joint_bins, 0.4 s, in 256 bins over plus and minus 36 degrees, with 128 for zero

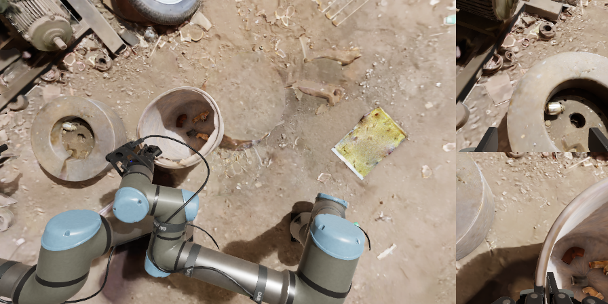R joints -16 -111 -74 -66 74 42, 404 327 324, 39 23 -89, 49 -87 -1, 7. L joints -16 -115 -63 -100 57 103, 439 843 328, 50 -28 -82, -46 -89 3, 87. Camera 451 17 1110, -8 4 -100, -1 -100 -4

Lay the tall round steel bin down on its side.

126 130 126 130 130 128 0 128 128 128 128 128 128 254
